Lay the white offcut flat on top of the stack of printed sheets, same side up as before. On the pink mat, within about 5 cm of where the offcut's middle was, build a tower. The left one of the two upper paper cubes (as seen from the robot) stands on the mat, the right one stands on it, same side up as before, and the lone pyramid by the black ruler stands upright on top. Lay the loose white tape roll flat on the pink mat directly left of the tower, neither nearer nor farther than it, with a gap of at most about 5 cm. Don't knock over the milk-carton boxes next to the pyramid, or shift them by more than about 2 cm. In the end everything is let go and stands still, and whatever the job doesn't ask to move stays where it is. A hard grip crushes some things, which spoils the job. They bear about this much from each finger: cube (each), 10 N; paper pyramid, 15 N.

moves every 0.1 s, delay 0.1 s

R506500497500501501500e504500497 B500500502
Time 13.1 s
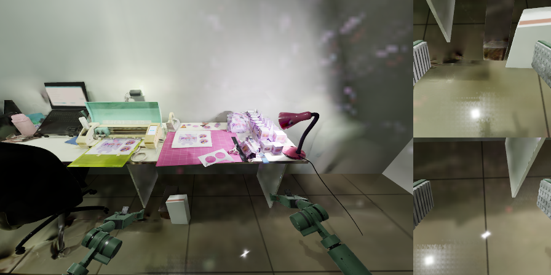C531 R606691386504569573600499495087e608642247 L389704374499569572600503499086e384645235 E500532

R524500489500504503500e515500489
R546497478500508506500e529499478
R563491468501511508500e542495468
R571482461502512509500e551489460
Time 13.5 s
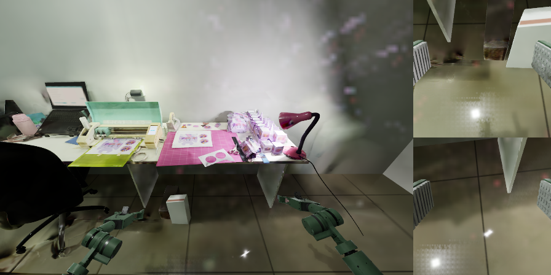C531 R619689379505568573599506487087e617641240 L389704374499569572600503499086e384645235 E500532

R571469456502510509500e558480455
R562456455502508508500e561470453
R546446456503505508500e560459454
R525441459502501507500e556451457
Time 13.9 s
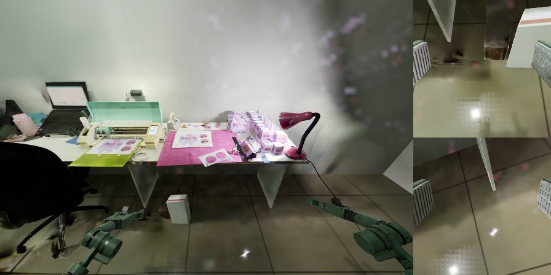C531 R645674360506566575594521474087e640631222 L389704374499569572600503499086e384645235 E500532

R503441463500498506500e551445466
R485446467499495506500e544442474
R473456470497493505500e535445482
R468467474496493504500e527452490
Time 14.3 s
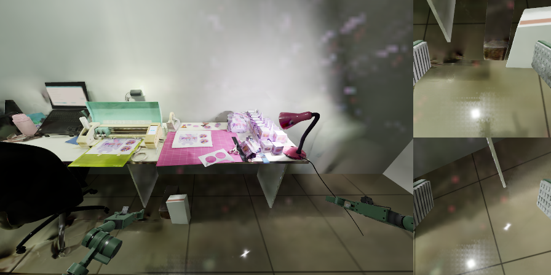C531 R644650345495566575592531478087e660609208 L389704374499569572600503499086e384645235 E500532

R471478479497494503500e518463494
R482489487498496501500e510478497
R494497495e504492500
hold
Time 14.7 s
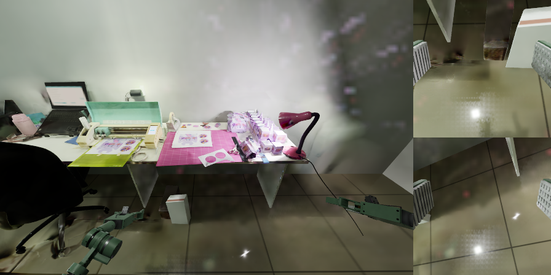C531 R634641338487569571593534484087e667595205 L389704374499569572600503499086e384645235 E500532

hold
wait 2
R501498500e502497501
R503495500499501500500e505491503
R505491500e508482505
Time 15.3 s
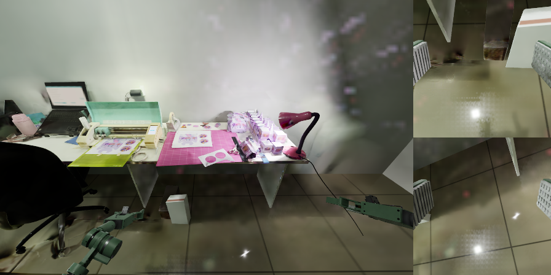C531 R634641338488570571592534482087e669592205 L389704374499569572600503499086e384645235 E500532

R506485501499501498500e511473505
R507482500498501497500e514465509
R506478501498500497500e514457510
R504475501497501497500e513450513
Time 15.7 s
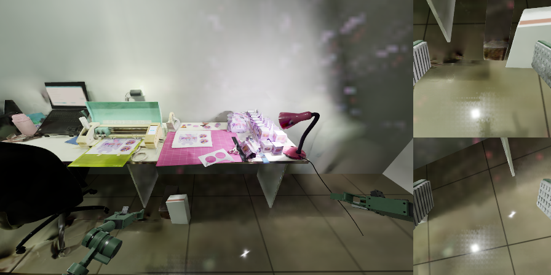C531 R637634338490571570593531481087e673581208 L389704374499569572600503499086e384645235 E500532

R500473501496501496500e510444516
R495472501496500496500e506440518
R491472501497500496500e500437520
R486475500496500495500e495435523
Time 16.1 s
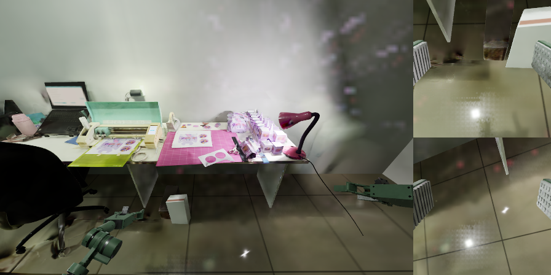C531 R635620338495575566594525478087e675553216 L389705374499569572600503499086e384645235 E500532

R479480498494499495500e488434527
R477479499495499495500e481434527
R474485497495500495500e475438528
R471490494495500494500e470443529
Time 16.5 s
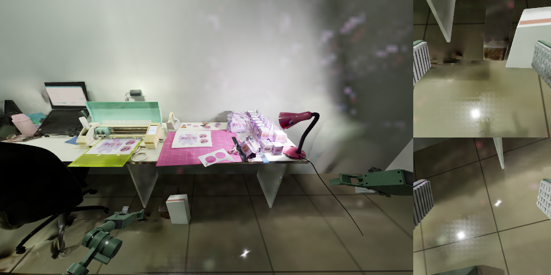C531 R625613337500581559595518476087e669527227 L389705374499569572600503499086e384645235 E500532

R469495492494499494500e466448529
R470499490494499495500e464454527
R472502488494500495500e462461524
R474504487495500495500e463467523
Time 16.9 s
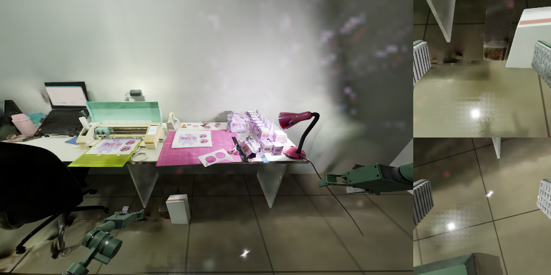C531 R612612333506586551596508475087e655507239 L389705374499569572600503499086e384645235 E500532

R477506487495500496500e465473520
R481507488496500496500e468479516
R485506490497500496500e473484513
R490505492498500497500e481489509
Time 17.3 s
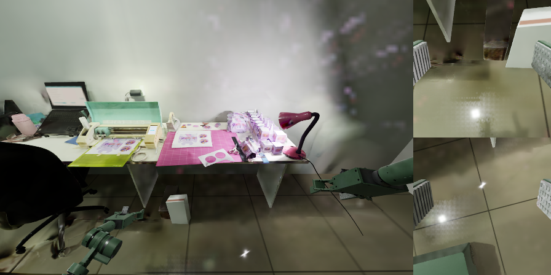C531 R604615328511588546597502474087e643498246 L389705374499569572600503499086e384645235 E500532

R495503496e489495504
R498501498e496498501
hold
hold
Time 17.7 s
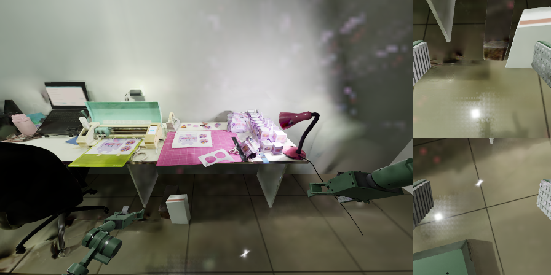C531 R602616327512588545597500474087e638495249 L389705374499569572600503499086e384645235 E500532

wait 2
B502499506
B505498511
B508497516
B510496519
B510495521
B510495521
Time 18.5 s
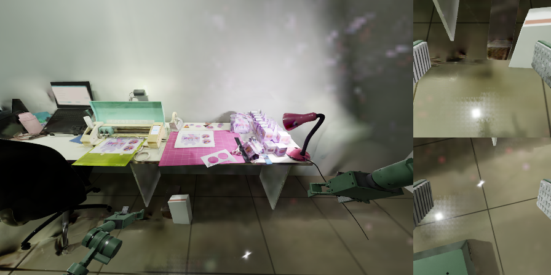C531 R601616328512588545597500475087e638495250 L388705373498569572600503500086e384645235 E500532

B510495521
B510495521
B511495521
B511495521
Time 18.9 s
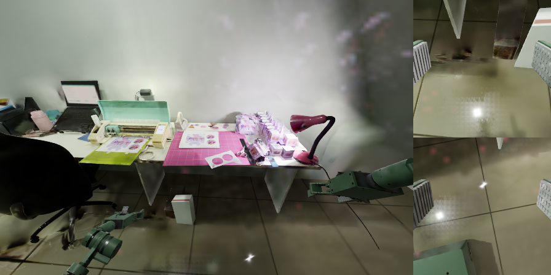C531 R604617333511588546597500477087e642496255 L389706374497569572600503502086e388646235 E500532

B511494522
B510494522
B510494522
B510495521
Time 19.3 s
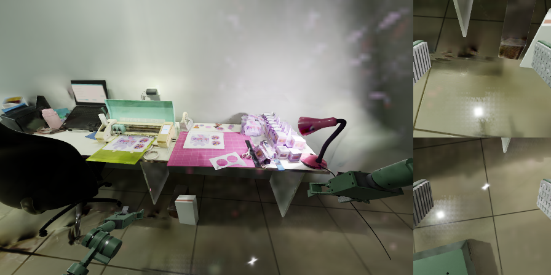C530 R605612332511588545597500476087e643491254 L391701374497569572600503501086e389641236 E500532

B510495521
B511495521
B510495521
B510495522
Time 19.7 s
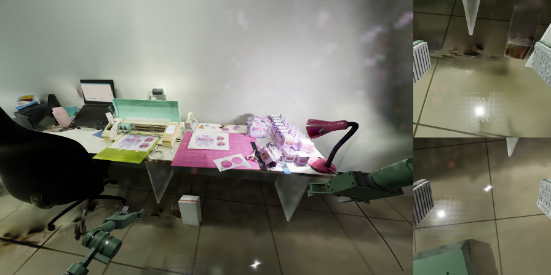C530 R607613336511588545597500476087e644492257 L393702379498569572600503501086e390642240 E500532

B510495522
B510495522
B511494522
B511494521
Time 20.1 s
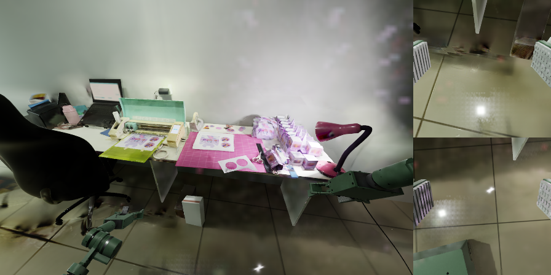C531 R604614333511588545597500476087e642494254 L390703376498569572600503501086e387644237 E500532

B511494521
B510495521
B510495521
B510495521
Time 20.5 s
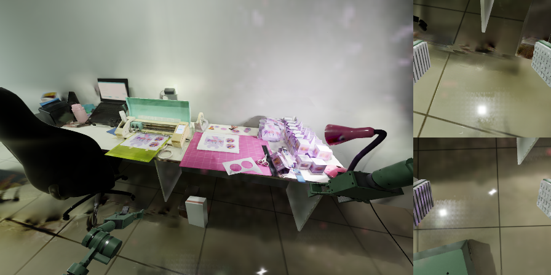C530 R603615333511588546597500477087e642494255 L388703372496569572600503502086e388644234 E500532

B510495522
B510495522
B510495521
B510494521
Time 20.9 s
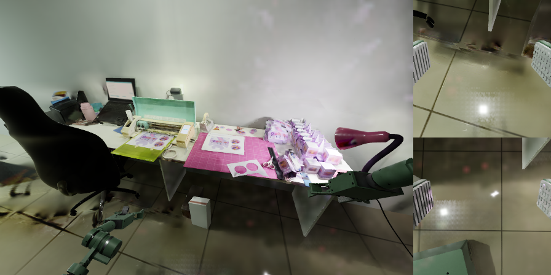C531 R604613331511588545597500476087e642492253 L390701374498569572600503500086e388642236 E500532

B510494521
B510494521
B510495522
B510495522
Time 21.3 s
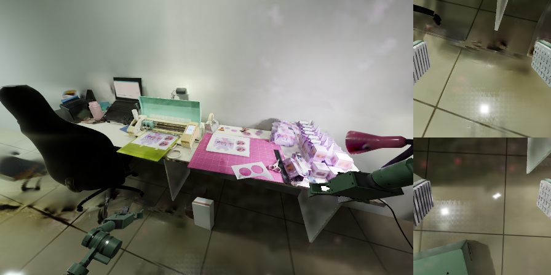C530 R603613337511588546597500477087e641493259 L388702378497569572600503502086e387643239 E500532

B510495522
B510495522
B510495521
B510494521
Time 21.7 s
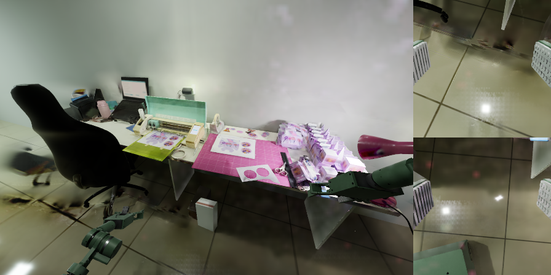C531 R606616334511588545597500476087e644495256 L392705376497569572600503501086e390645238 E500532

B510494521
B510494521
B510495521
B510495522
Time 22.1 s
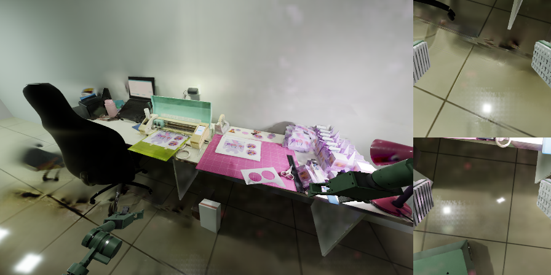C531 R602614339511588546597500477087e641493261 L388703380497569572600503502086e387643242 E500532

B510495522
B510495522
B510495521
B510495521
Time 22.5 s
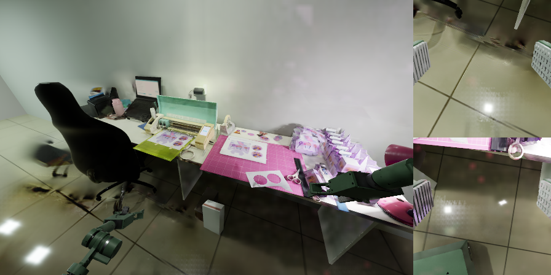C531 R605616333511588545597500476087e642495254 L391704376498569572600503500086e388645238 E500532

B510494521
B510494521
B510494522
B510495522
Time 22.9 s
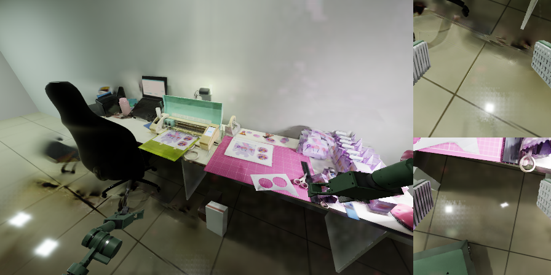C532 R604619332512588545597500475087e641499253 L390708376498569572600503500086e387649238 E500532

B510495522
B510495521
B510495521
B510495521
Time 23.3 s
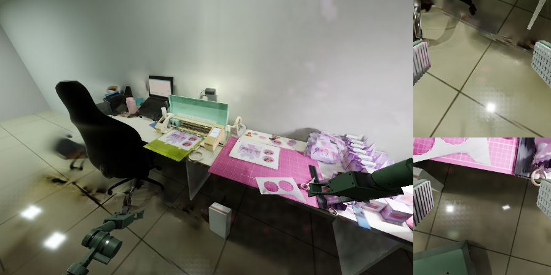C530 R605613336511588545597500476087e643493257 L391702378498569572600503501086e389642240 E500532

B510495521
B510495521
B510496522
B511496521
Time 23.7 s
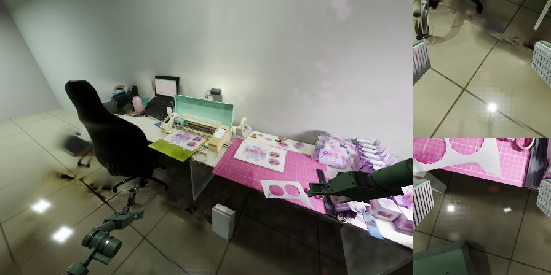C531 R601614339511588545597500477087e639494261 L387703380497569572600503501086e385643242 E500532

B511496521
B511496522
B511496521
B511496522
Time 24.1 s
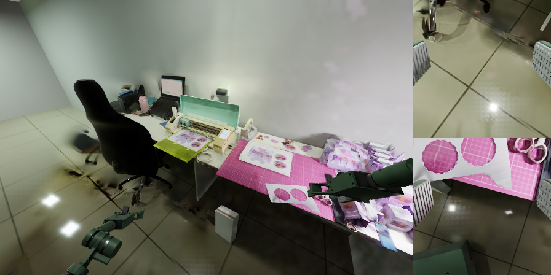C531 R607617334511588546597500477087e645496256 L392706376497569572600503501086e391646237 E500532

B511496522
B511496522
B510496521
B510496521
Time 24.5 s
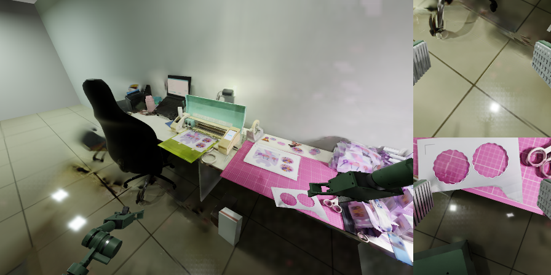C531 R605618332511588545597500476087e643497254 L391707375498569572600503501086e389647236 E500532

B510496521
B511496521
B511496522
B511496522
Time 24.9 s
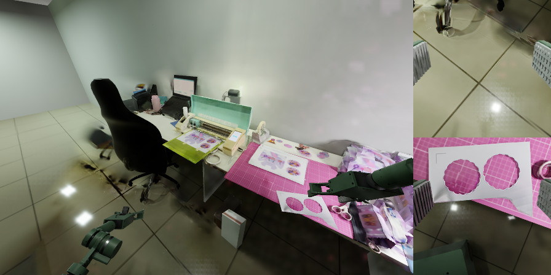C531 R605615335511588545597500476087e642495257 L391704377497569572600503501086e388644239 E500532

B511496522
B511496521
B511496521
B511496521
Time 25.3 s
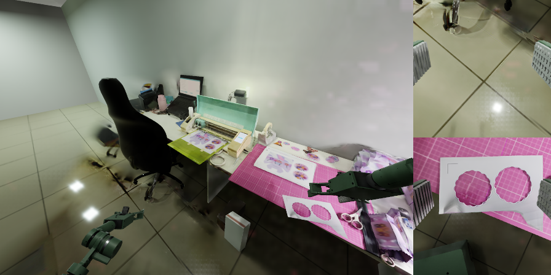C531 R604615336511588546597500477087e642495257 L390704377497569572600503501086e388644239 E500532

B508497516
B505499510
B503500506
hold
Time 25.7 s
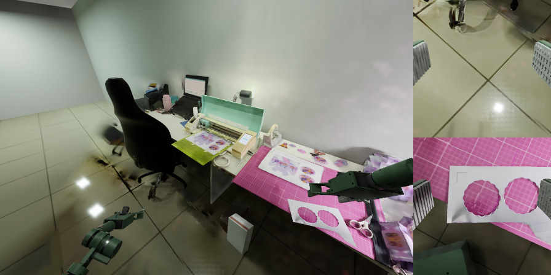C531 R604617333511588545597500476087e643496255 L390705375497569572600503501086e388646237 E500532

hold
hold
hold
hold
E256570
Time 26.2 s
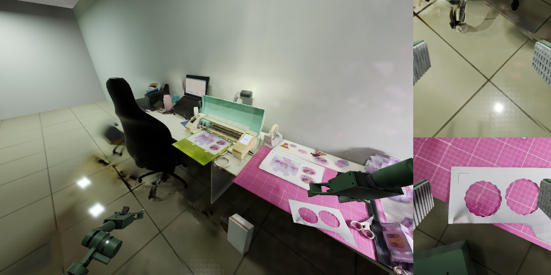C531 R605617333511588545597500476087e643496254 L391705375497569572600503501086e388646237 E495534

E256570
E298528
E368501
E440500
